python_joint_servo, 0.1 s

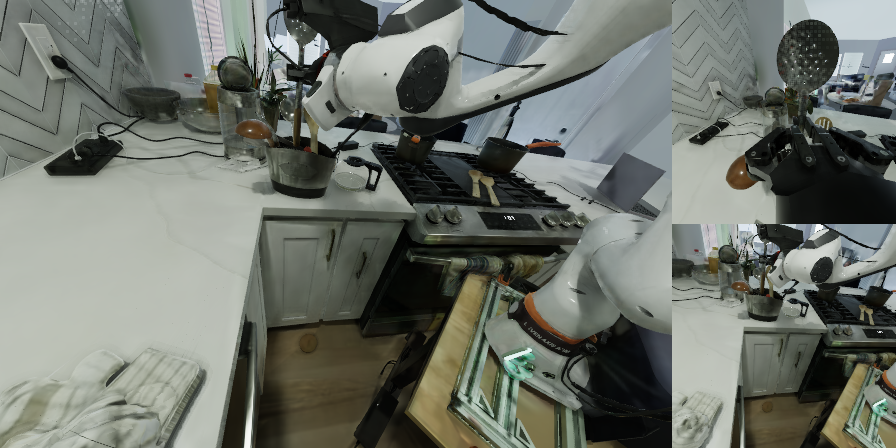R joints 8 -1 13 -115 -111 140 -58, 708 156 326, 95 -29 -11, -29 -96 -2, 16. Camera 270 553 379, 43 -65 -63, -75 -65 16
arm.servo_j([0.133, -0.022, 0.220, -2.015, -1.930, 2.445, -1.013])
arm.gripper.move(0.016)

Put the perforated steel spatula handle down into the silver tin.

arm.servo_j([0.133, 0.022, 0.222, -2.065, -1.990, 2.423, -0.906])
arm.gripper.move(0.000)
